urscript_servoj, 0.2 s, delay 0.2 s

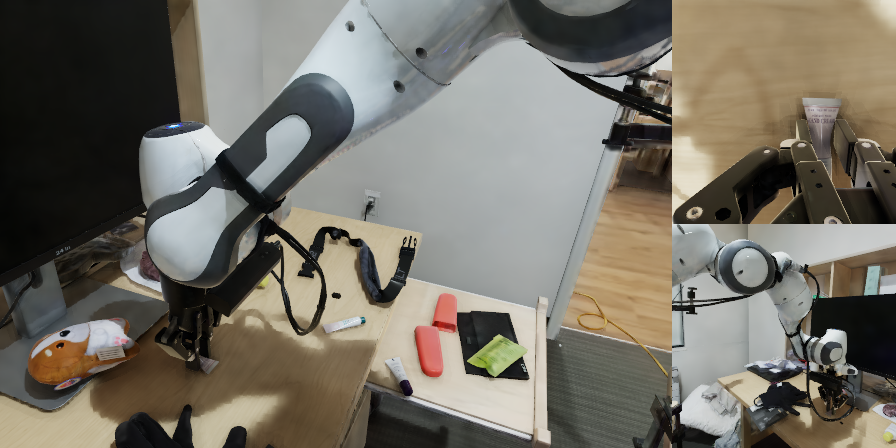R joints -7 57 13 -82 -16 140 -1, 708 48 17, 0 1 -100, -25 97 1, 23. Camera 267 376 519, 48 -74 -46, -83 -56 5
servoj([-0.1156, 1.0020, 0.2200, -1.4390, -0.2869, 2.4355, -0.0160])
rq_move(188)

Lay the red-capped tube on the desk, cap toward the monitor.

servoj([-0.1142, 0.9936, 0.2161, -1.4511, -0.2863, 2.4380, -0.0124])
rq_move(254)
